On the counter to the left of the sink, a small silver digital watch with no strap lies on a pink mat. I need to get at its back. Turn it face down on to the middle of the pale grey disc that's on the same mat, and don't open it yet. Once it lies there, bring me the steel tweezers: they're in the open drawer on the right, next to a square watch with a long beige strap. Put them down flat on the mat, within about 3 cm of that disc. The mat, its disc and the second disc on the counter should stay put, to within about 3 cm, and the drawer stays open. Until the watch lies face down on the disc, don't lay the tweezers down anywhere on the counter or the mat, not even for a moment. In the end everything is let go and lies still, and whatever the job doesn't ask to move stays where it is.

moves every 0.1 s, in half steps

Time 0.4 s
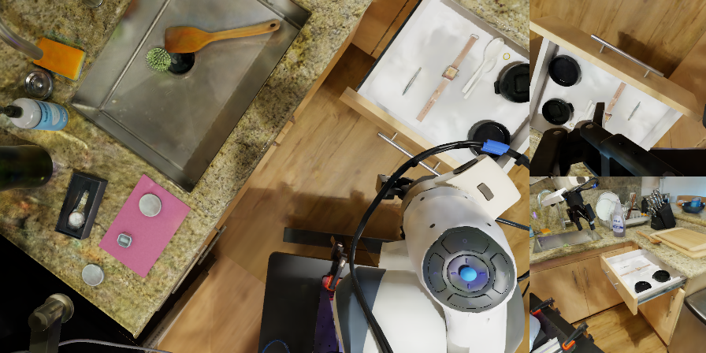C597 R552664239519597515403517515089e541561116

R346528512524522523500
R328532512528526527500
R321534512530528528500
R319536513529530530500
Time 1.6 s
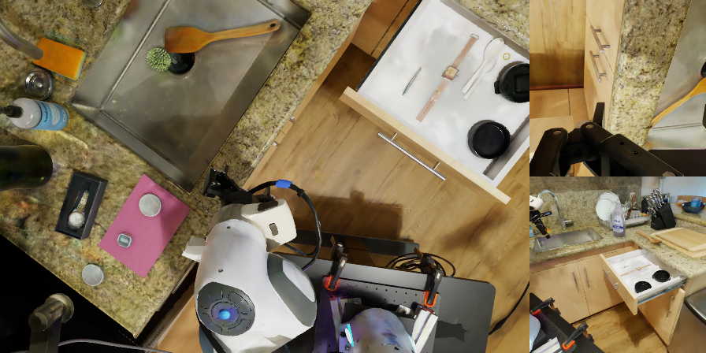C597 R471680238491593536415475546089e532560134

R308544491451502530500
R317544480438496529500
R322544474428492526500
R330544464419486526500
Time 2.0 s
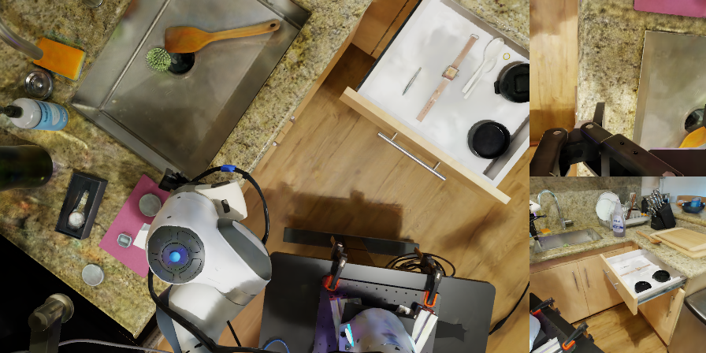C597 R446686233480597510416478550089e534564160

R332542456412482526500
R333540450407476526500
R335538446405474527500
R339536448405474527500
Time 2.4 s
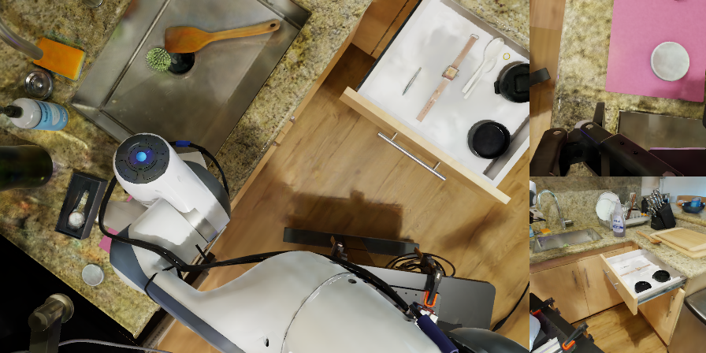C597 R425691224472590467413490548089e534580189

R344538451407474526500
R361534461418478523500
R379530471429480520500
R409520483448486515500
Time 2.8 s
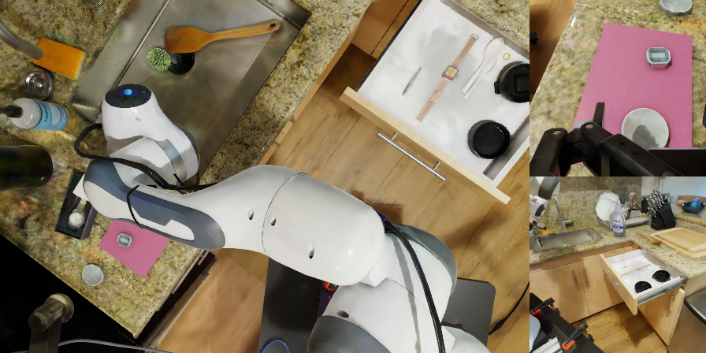C597 R407697215470568433408499540089e525605206

R434510495462490511500
R460498505478494506500
R478488511488496505500
R489484512494496503500
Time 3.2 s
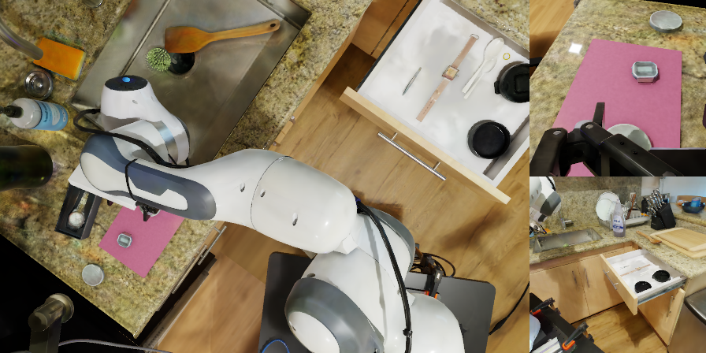C597 R401700214470559425407500537089e519618209

R495482509
R497484505
R498488503
R498494503
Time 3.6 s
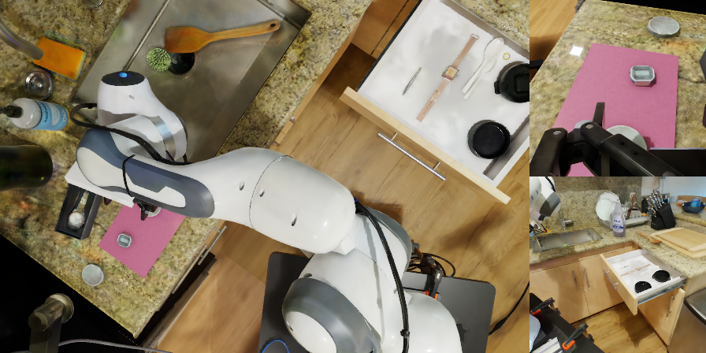C597 R400697215470558424407500536089e518618209

hold
hold
hold
hold
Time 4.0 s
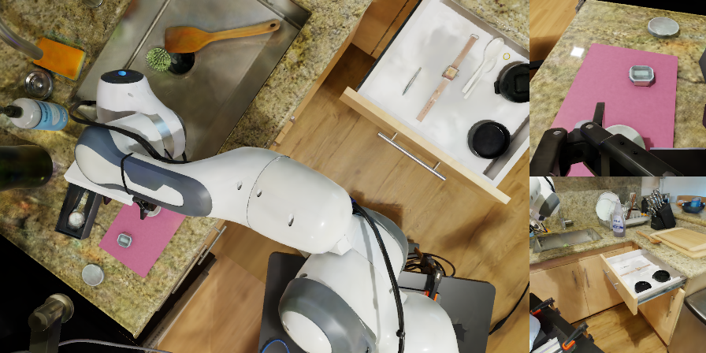C597 R400698215471557423407500536089e517619209

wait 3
R499502490
R495504481497500501500
R483512453495500502488
R475520431491500504488
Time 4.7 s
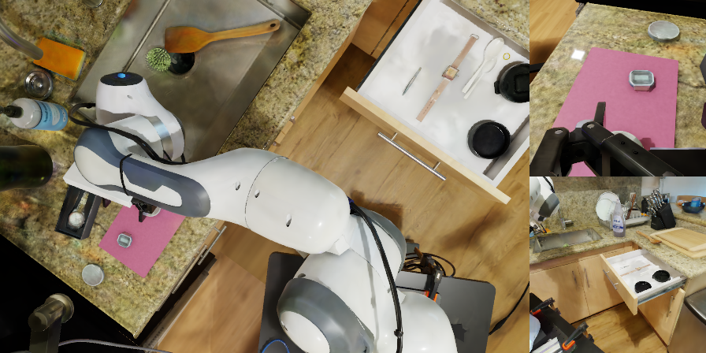C597 R399698212471555422406500535082e516620209

R464528409488502505479
R457532398487504507489
R461532407488504505483
R467528420490504506493
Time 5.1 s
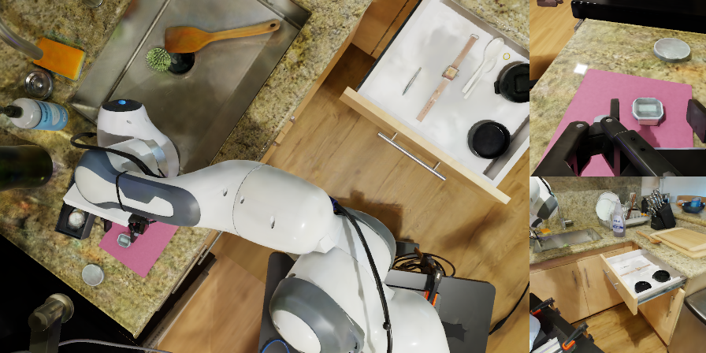C597 R393703199471549418406502535062e514622208

R477526448494504506493
R485526469497504505500
R492522486498504503500
R494520494
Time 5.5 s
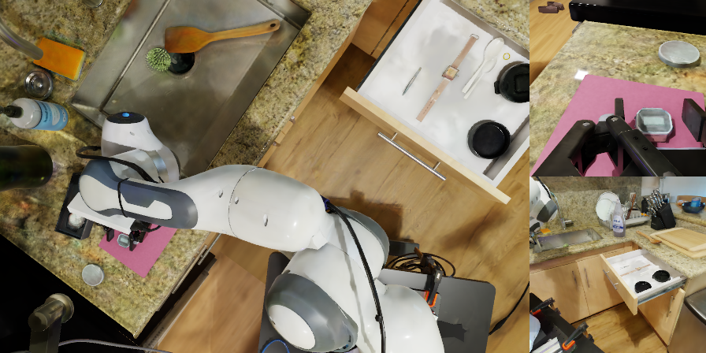C597 R392707194471547417406502534058e512624208

R494516499
R495514502503506504500
R494512503503504502500
R495510504
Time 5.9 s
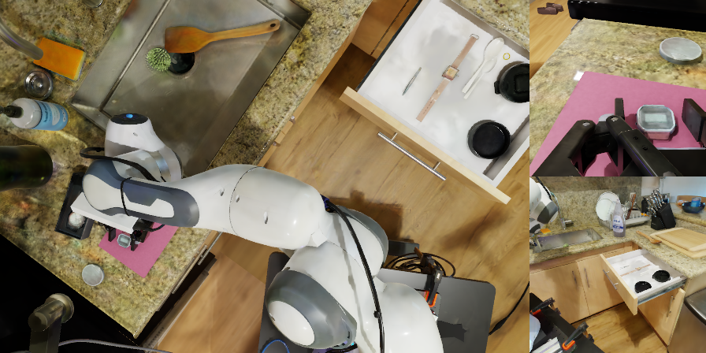C597 R392709193470546417406502535058e512626208

R496506503
R495506502
R495504502
R495504502
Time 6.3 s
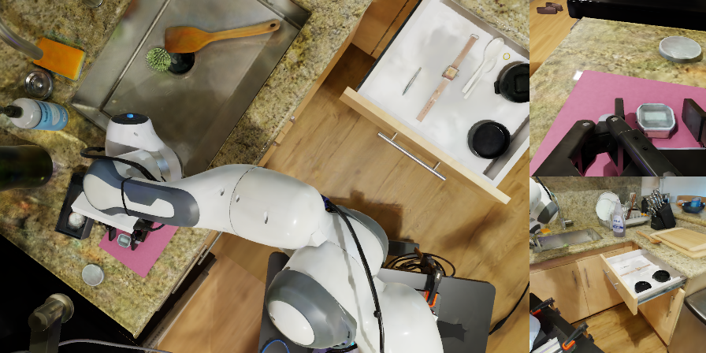C597 R392709194470546417406501535058e512626208

R495504502
R498504499
R500502496
R501500494
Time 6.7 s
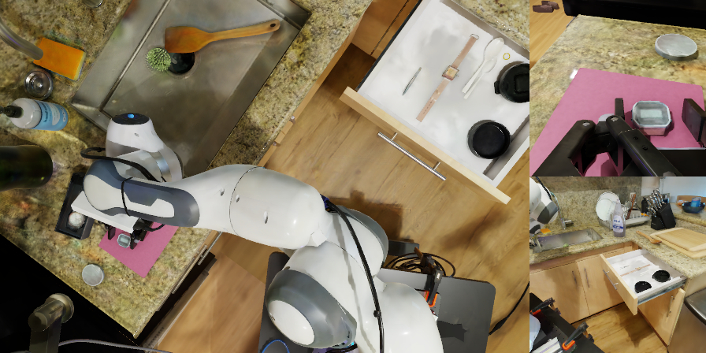C597 R391710194468547418407501536058e512626208

R502500497
R504498497
hold
R502498501
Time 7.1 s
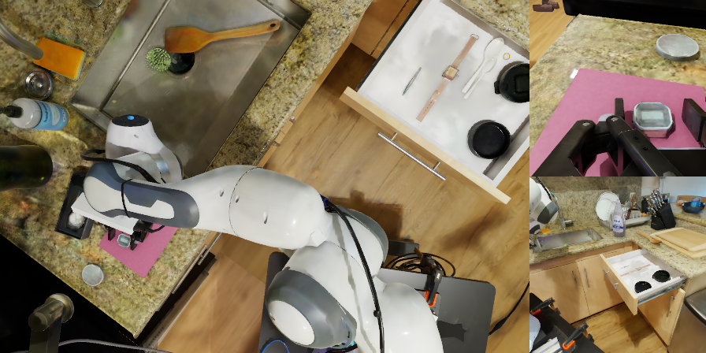C597 R391710193469547418407501536058e512626208

R503498502
R503498502
R503498502
hold
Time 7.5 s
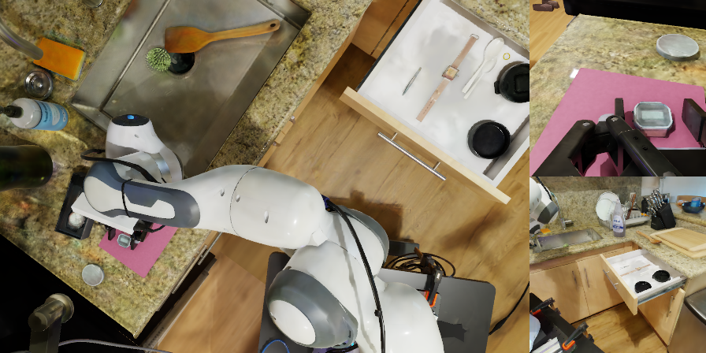C597 R391710194469547418407500536058e513626208

hold
hold
hold
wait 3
R500500500500500500460
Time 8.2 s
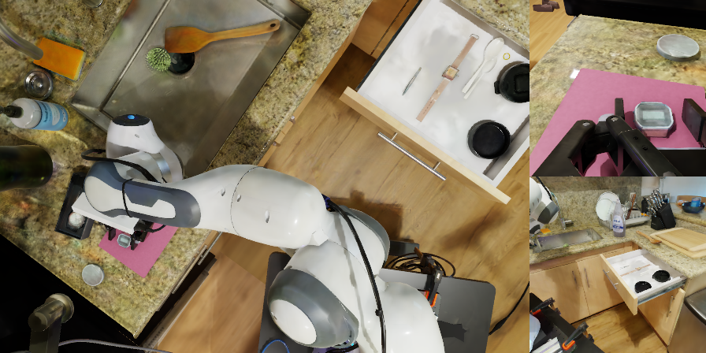C597 R391710193469547418407500536057e513626209

R500500500500500500460
R500500500500500500460
R500500500500500500460
R500500500500500500466
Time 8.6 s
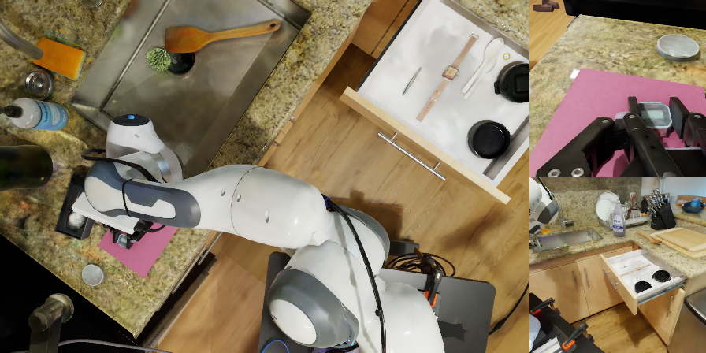C597 R391710193469547418407500536034e513626209

R500500500500502500466
R500500500500500500466
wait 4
R500488500
R500476500
R503452504509496508490
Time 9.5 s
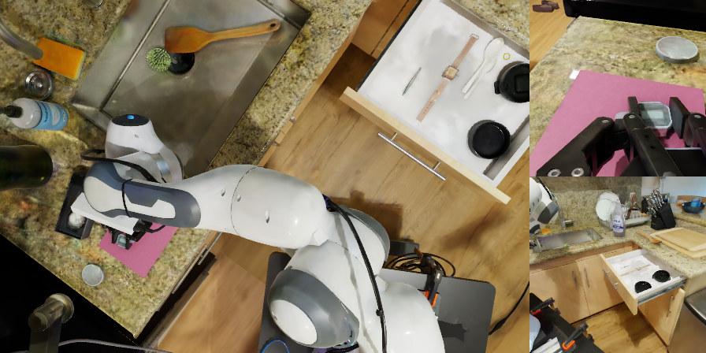C597 R391709193468547418407500536034e513626209

R507434508516490516490
R519438520535478540490
R528454527549466560490
R535472531558458572490
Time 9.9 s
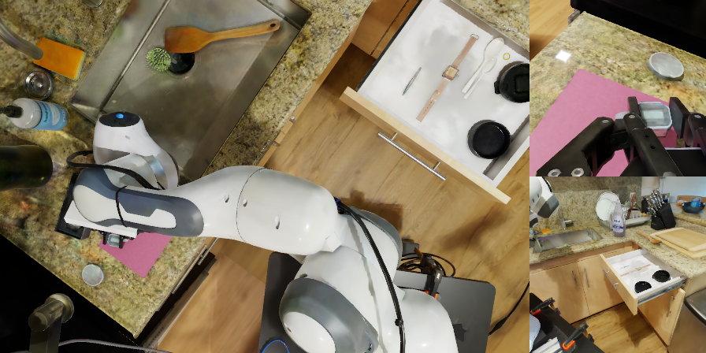C597 R391700197466553422406474524034e518619209

R540482531563452579490
R539486529564450582490
R539484529565450585490
R537486528565448585490
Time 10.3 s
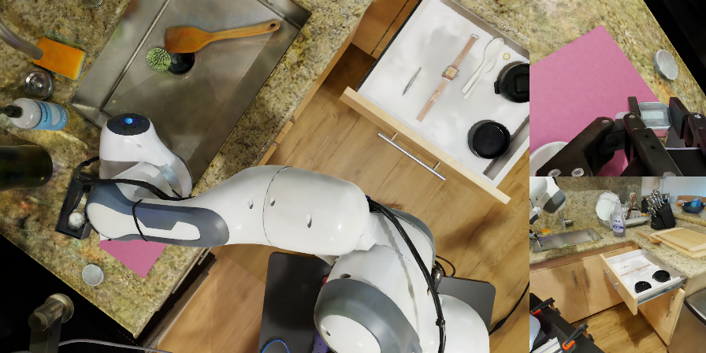C597 R395697202459561432425435487034e528614211

R536488529568448584490
R534494529569446582490
R530496528569446582490
R524500527570446580490
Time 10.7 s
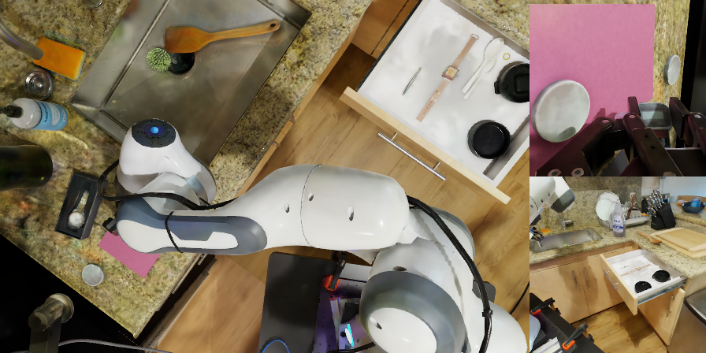C597 R400697207451565442464424445034e540613213

R518504526570446583490
R513508526570446583490
R511508525570444583490
R510508526570446580490
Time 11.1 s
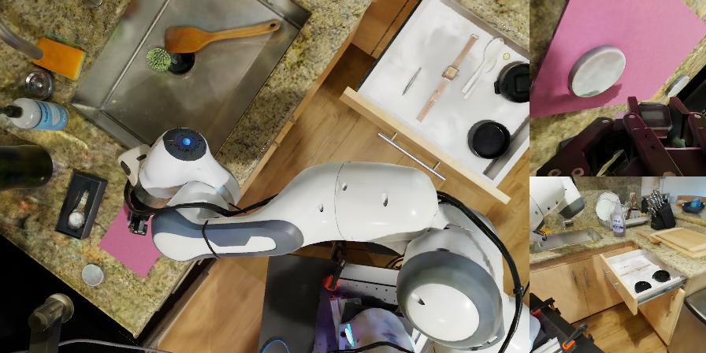C597 R404699211441565452511447416034e550619215

R507506529569446582490
R503504527560454573490
R500502525552460566490
R495498520537470553490
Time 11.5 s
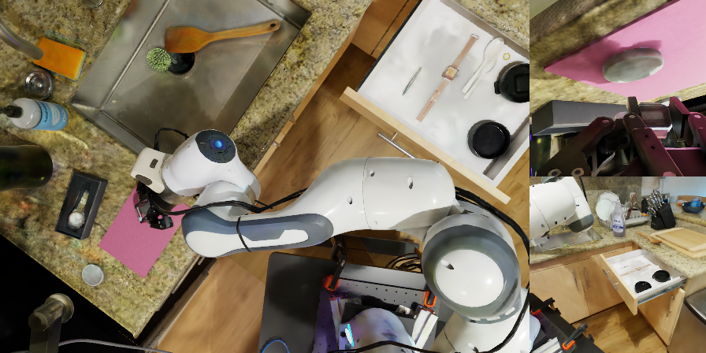C597 R407701214434560455543481411034e559628217

R493494517528478541490
R489492512515488527490e513540501
R488492509509494517490e504522500
R488494509504498509490
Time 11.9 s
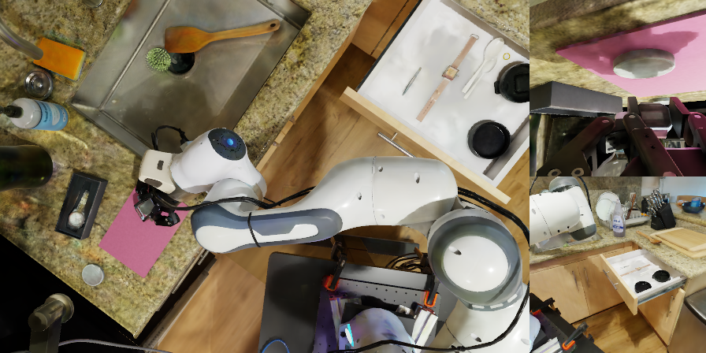C597 R407701215429555455552497415034e563635217

R491494509502500508490
R492496509502500505490
R492498509
R493498508
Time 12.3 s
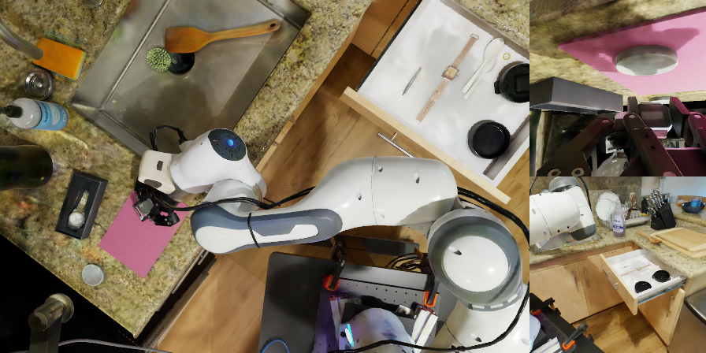C597 R407701215429554456553499415034e563636217

R493500508
R494500506
R496500507
R497500505
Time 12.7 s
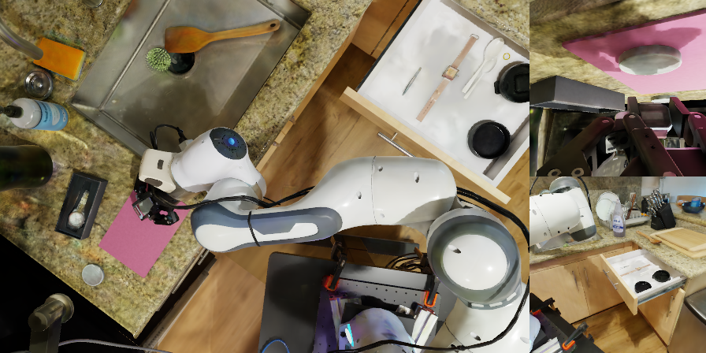C597 R406701216428553456552500415034e563636217

hold
hold
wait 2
R499508497499500502490
R498516499
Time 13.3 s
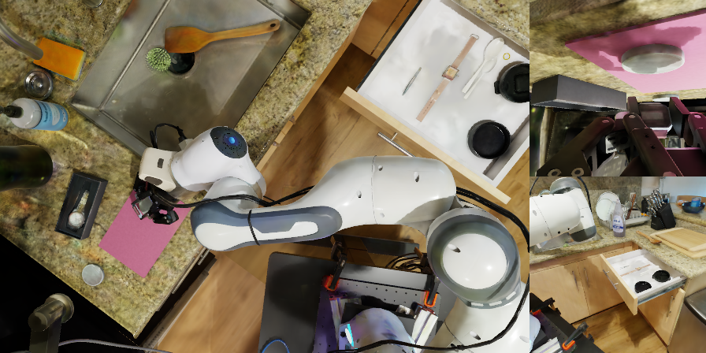C597 R406700216427553456552500415034e563637217

R500526500498500503490
R501534503497500505490
R501536503497500505490e495514502
R502532501497500505490e493508501
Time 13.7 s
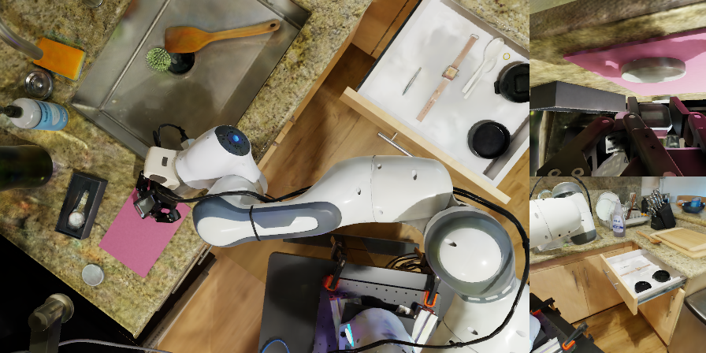C597 R406703216426550454553500415034e563640217

R499526502
R499522502
R498518503
R498516503500502500490
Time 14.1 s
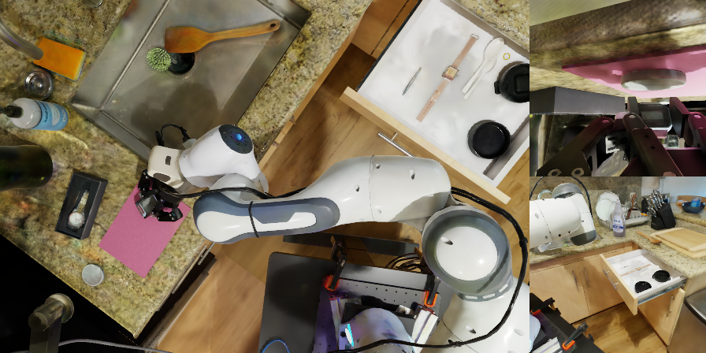C597 R406705216426548453553500415034e562641217

R499516502500502500523
R501514503500502500523e490486501
R501514503501502498523e490484501
R501514503504502497515
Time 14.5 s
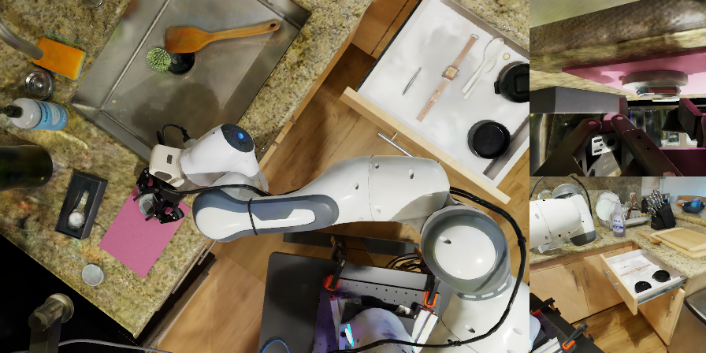C597 R406705216425546453552499415054e562641217

R503514502505500496506
R503512502505500496500
R505508503
R505506503
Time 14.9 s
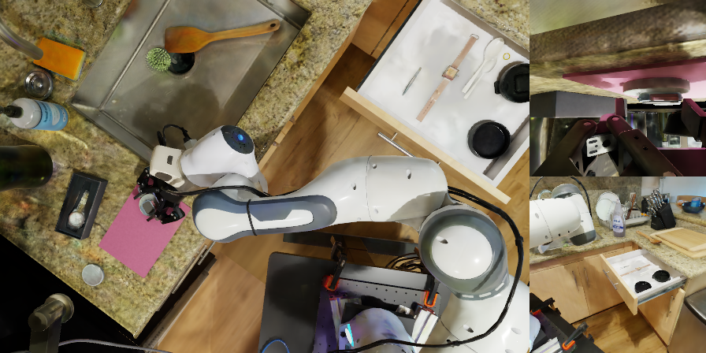C597 R405707216425547454552500415057e561641217

R505502503
hold
hold
R502500497
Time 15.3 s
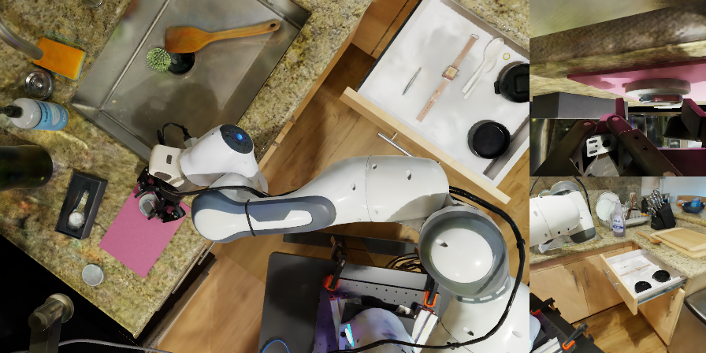C597 R406707217426549454552500415057e561639217

R500500496
R500500496
R500500496
R500498496
R500498496
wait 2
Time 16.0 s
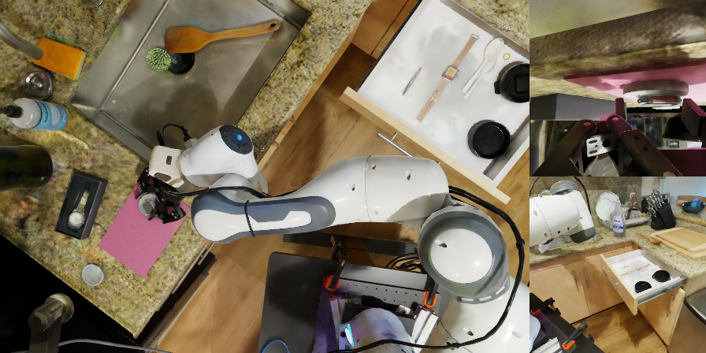C597 R406707216426549454553500415057e561638217

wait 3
R503488502
R507478504501500498500
R519448511505500491500
R531418518508500486500
R573412537512496479500
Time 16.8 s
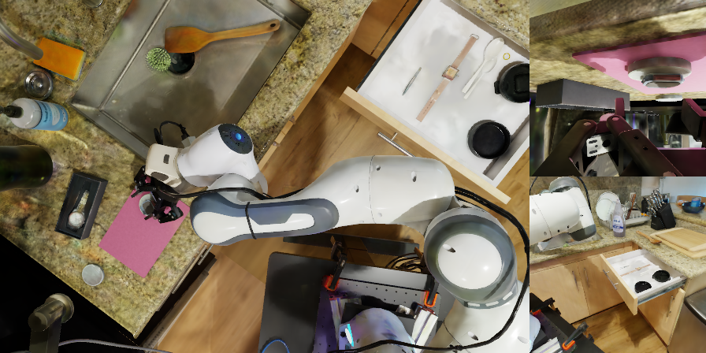C597 R407700218425550456552501414057e563635216

R615420548515492474500
R654454561515488474500
R677482569514488476500
R683500571512486479495e596436451
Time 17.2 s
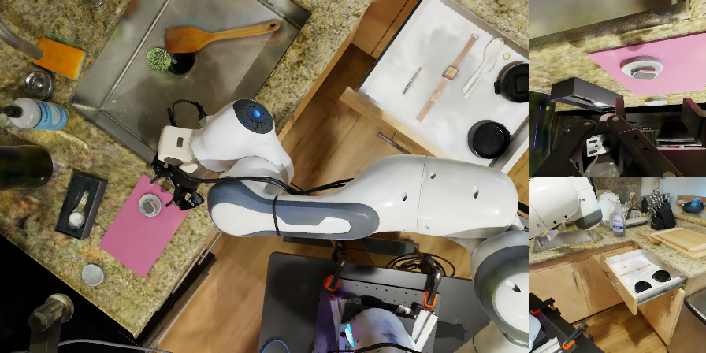C597 R426693229433561457555502416057e574622212

R679504569512484484495e587450450
R671502566512482486494
R665496565512480486500
R663494569512480486500
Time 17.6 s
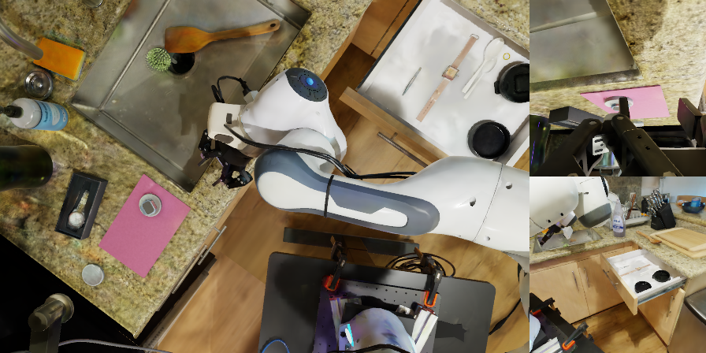C597 R452695239440567457560502420050e587617204

R662494575514480487500
R664494580514480487500
R665494581514480487500
R669496583515480485495
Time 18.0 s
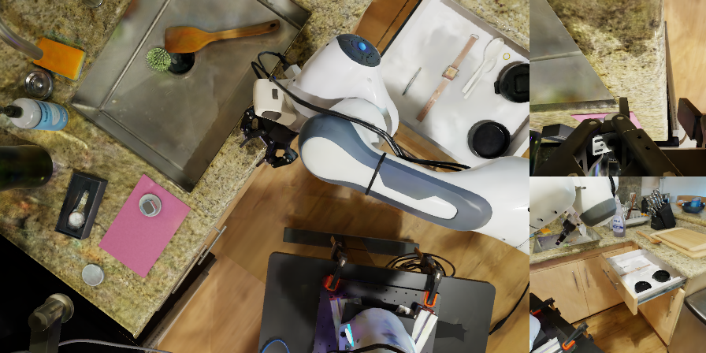C597 R476696250446572456565503424050e594614199

R670498586515480485495e513470477
R670500586513480485494e505472482
R672502585514480483500
R674504586514480483500
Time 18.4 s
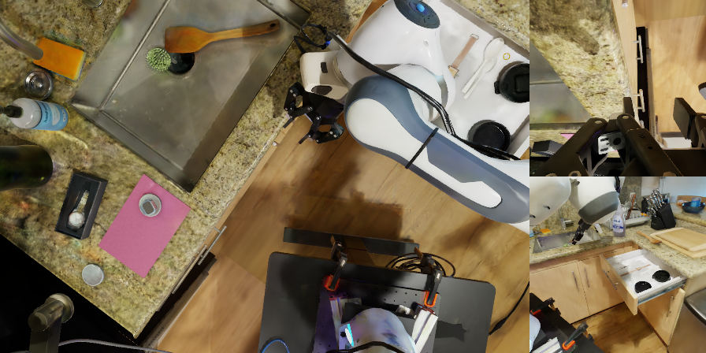C597 R500696262453577458570504429043e597611195

R677504585514480483500
R680504585512480484500
R680506585512482484500
R678506584510482483495
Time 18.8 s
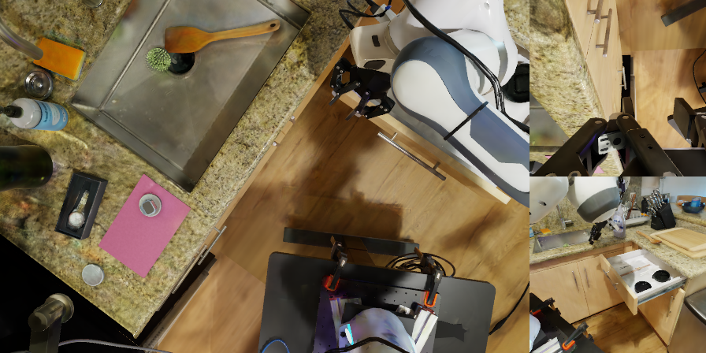C597 R525697274461583461575505434043e597610195

R678506584510482483495e476506523
R676506583509480484495
R675506584507480483500
R673508583507480483500
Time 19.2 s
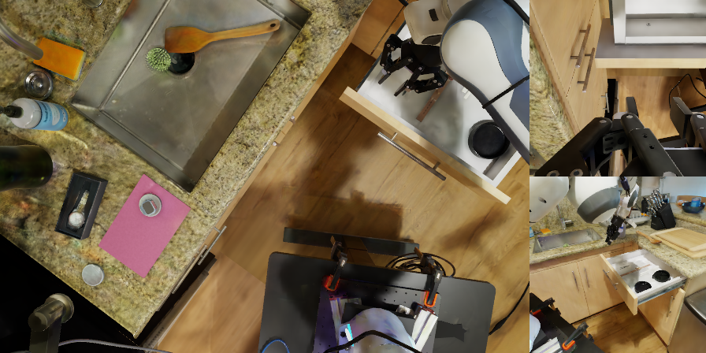C597 R550697286469588464580504440038e596611196

R671512584507482483500
R643556569503484486500
R614602555500488491500
R567636531496492495500
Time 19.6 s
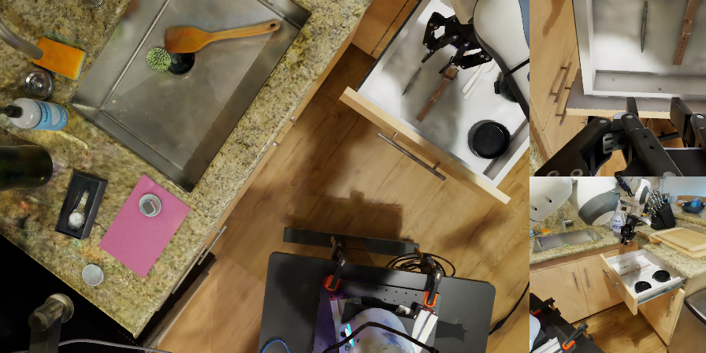C597 R571702297479592468584501446038e592616201

R534652512493496501500
R515630506494498503500
R510598506e485560523
R512560507e486538517
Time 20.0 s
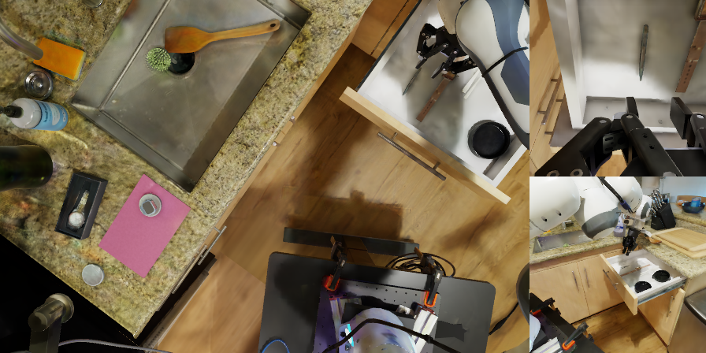C597 R572718297478591466585500447038e590625205

R513532505
R510516503
R508514502
R508516498
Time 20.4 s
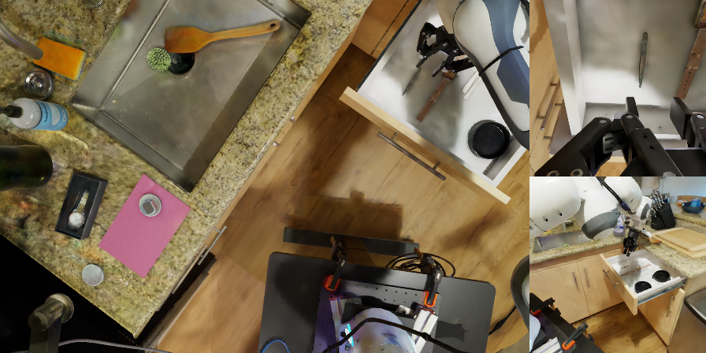C597 R573719298479592467585500447038e589626206

R506518497
R505518496
R502514497
R499510497
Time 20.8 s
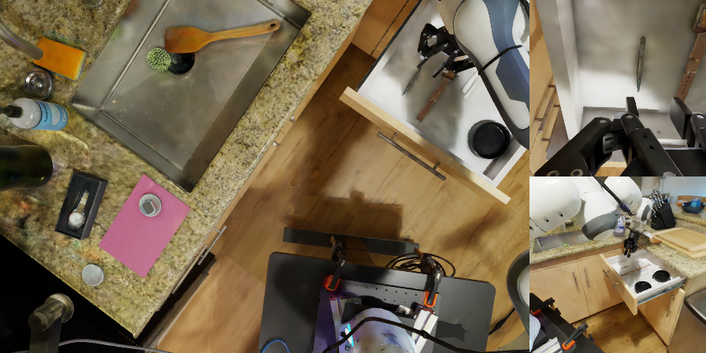C597 R574721299479592466585500447038e589627206

R500502496
R500498496
R500494496
R499494497
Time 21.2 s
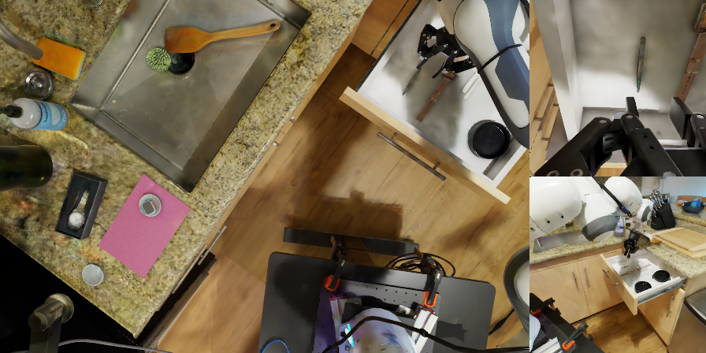C597 R574722298478591465585500447038e588628207

R499496497
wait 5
R497508496504500497500
R497518494505500496500
R491544488512500491494
